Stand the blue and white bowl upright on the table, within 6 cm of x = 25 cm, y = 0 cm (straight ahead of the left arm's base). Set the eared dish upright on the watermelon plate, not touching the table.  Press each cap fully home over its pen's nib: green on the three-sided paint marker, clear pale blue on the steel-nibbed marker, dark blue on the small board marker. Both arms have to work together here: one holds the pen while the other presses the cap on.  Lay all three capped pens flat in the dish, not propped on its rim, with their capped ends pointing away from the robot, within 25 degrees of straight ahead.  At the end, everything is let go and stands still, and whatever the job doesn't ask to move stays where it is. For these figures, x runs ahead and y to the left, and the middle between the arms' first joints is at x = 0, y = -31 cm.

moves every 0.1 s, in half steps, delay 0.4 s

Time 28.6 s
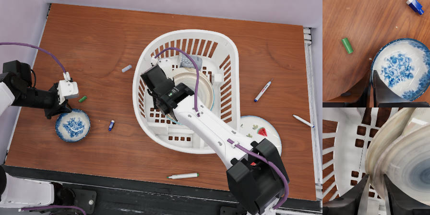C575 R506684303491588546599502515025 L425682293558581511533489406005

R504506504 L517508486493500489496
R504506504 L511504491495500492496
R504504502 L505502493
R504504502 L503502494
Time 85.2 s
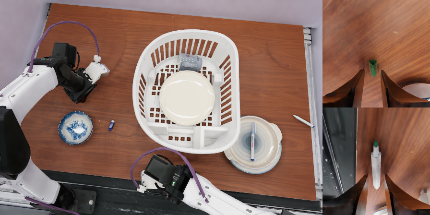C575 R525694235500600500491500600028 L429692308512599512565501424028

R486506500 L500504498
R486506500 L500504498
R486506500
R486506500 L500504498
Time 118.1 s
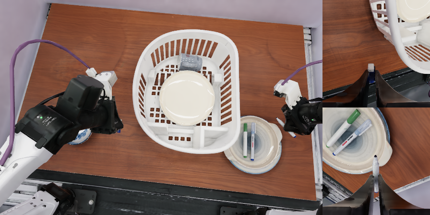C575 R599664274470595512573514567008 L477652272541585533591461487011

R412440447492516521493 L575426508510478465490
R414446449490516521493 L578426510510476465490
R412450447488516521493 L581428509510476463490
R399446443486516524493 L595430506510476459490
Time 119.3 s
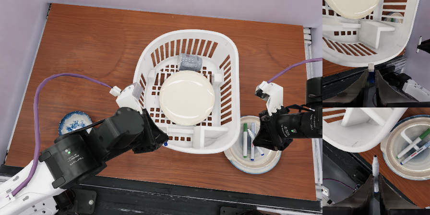C575 R566647260452587509579539548008 L510641263561568541573432506011

R420472448488506517493 L565480509503482475490
R431474457490508515493 L551480510504484477490
R440478464491508513493 L540476514504484479490
R444480466493506513493 L536476512504486481490
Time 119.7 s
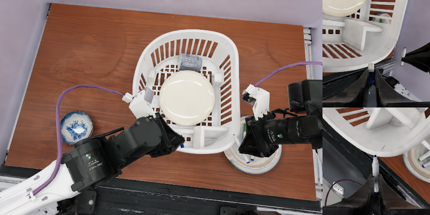C575 R553644254446584502577548542008 L521641262564564544566426513011

R450482469495504513493 L531482509504488483490
R459480472497504512493 L529484507504490485490
R465480476499502510493 L523482510504492485490
R469480477501502510493 L519484508505492487490
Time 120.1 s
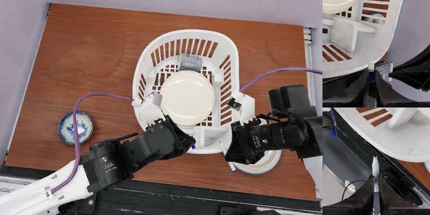C575 R545644250444583498576553537008 L526642262564561546561423517011

R471482477501500510493 L517486508505494489490
R471484475501500510493 L517488506505494491490
R471484475501498510493 L517490504505494491490
R473482477501498508493 L515490504505494491490
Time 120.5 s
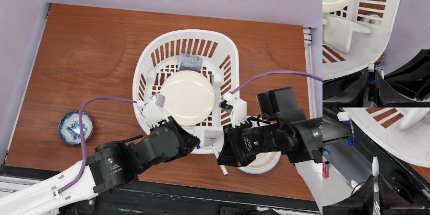C575 R541644248442582497576555535009 L528642262565559547558421518011

R480482480503500508493 L513488505505496491490
R486480483503500508493 L511488507505496493490
R490482485505500508493 L509488507503496494490
R490482483505498508493 L509488507503496494490
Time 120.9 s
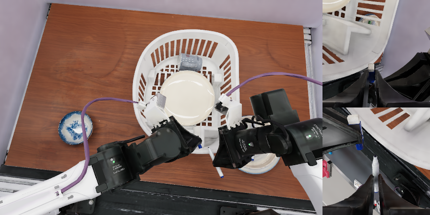C575 R539644247442581495575556534009 L529642262565559548558421519011

R490482483505498508493 L509486507503496494490
R492482485505498508493 L509486505505496493490
R493488491 L506488503504496496490
R498496496 L504492502
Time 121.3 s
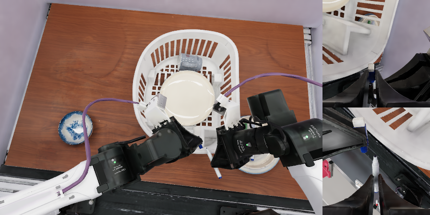C575 R538643247441581496575557533009 L529642262566558548557420519011

L502496502
R500504500
R500504500
R500504502
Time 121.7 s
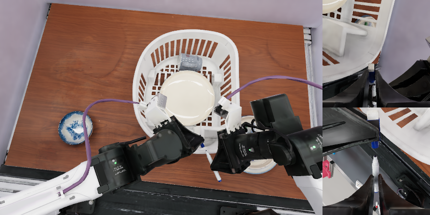C575 R537641245438579497573558535009 L530641263566556550555419518011

hold
hold
hold
hold
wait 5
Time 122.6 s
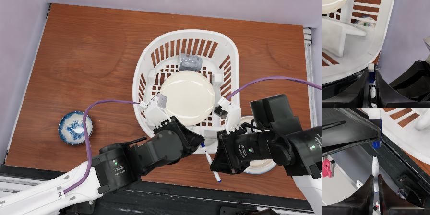C575 R537641245438579497573559535009 L530641263566556550555419518011

L502498498498506498490
L504498496494510499490
L504498496494510499490
L503498494496510498490
L500500498498506500490
L496502500
L498504496
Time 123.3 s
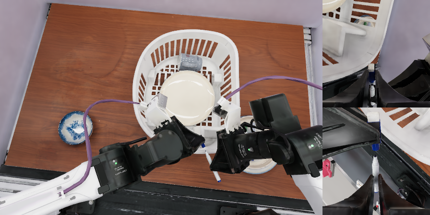C575 R537642245438579497573559535009 L531640262567556548555418518011

L501504492
L501504490
L501504490
L499504494
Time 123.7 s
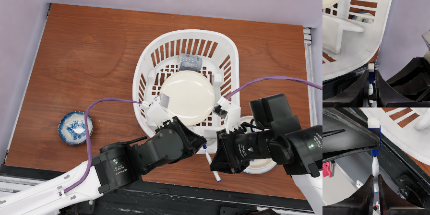C575 R537642245438579497573559535009 L531640261568556547555418518011

L499504494
L499504494
L499504492
L499504494
L499504494
L499504494
L499504494
L500504496
L498504498
L498504500
L498504500
L498504500
hold
hold
L498504500
L498506498500504500490
L498506500
L498506498
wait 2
L498500504
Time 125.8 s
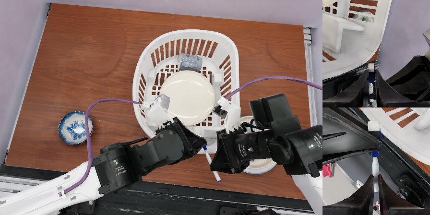C575 R537642245438579497573559535009 L532640260569556546555419517011

hold
hold
L502498498
L504498498
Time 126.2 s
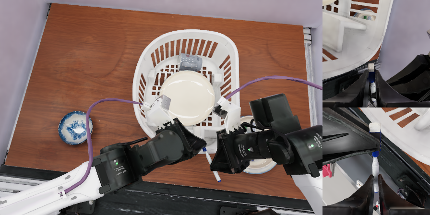C575 R537642245439579497573559535009 L531641260569557545556419517011

L503500494
L505500491
L505500491
L507500489
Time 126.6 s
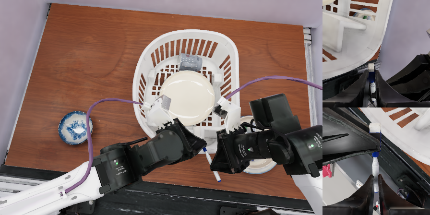C575 R537642245439579497573558535009 L532641260569556545555418517011

R494496519510500503493 L514502462494508499490
R488492540521500506493 L523504437490516499490
R484486560529500509493 L525508419486524498490
R478482577540500512493 L526508405482532498490
R477478587544500513493 L527510396480536498490
R474474595548502517493 L528510386478542498490
R476476593546500515493 L526510392478540498490
R476476591546500515493 L527510394478540498490
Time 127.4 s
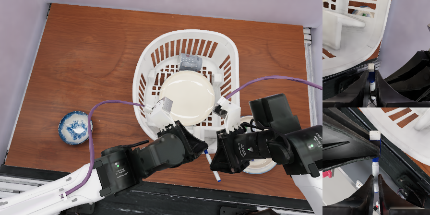C575 R537642246439579497573558535009 L533641258570556544555418516011

R483484564533500510493 L520508423484526500490
R488490540521500506493 L513506452490516499490
R491492531517500506493 L512506462492512501490
R496496515508500503493 L506504481496504500490
R500498502502500500493 L502502496498498502490
R503498490496500498493 L497500508500492502490
R506500481492500497493 L494500517502488502490
R507502475487500495493 L492500523504486502490
R509502471485498496493 L491498527504484502490
R509502471485498496493 L491498525504484502490
R509502471487498495493 L492498523504486502490
R506500479490500497493 L496500515504488502490
R504500483492500497493 L497500510502492502490
R503500490496500498493 L498500504500494502490
R503500494498500498493 L500502502
R502500496498500500493 L502502498498496500490
R502500496
R502500496
R502500496
R502500496
R502500496
R502500496
R502500496
R502500496
hold
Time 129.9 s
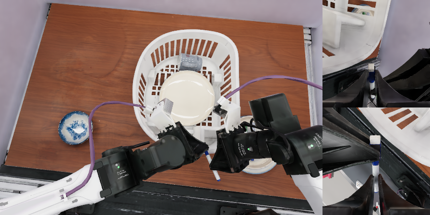C575 R537642246439579497573558535008 L533641258570556544555418517011

hold
hold
L500500502502500502518
L500500502502500502518
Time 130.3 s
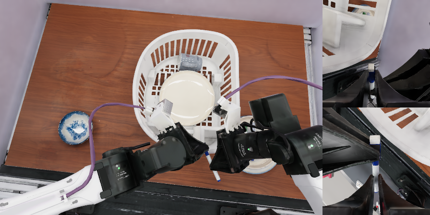C575 R537642245439579497574558535009 L533641257570556545555418518011

L500500502502500502517
hold
hold
L502496498
L502496498
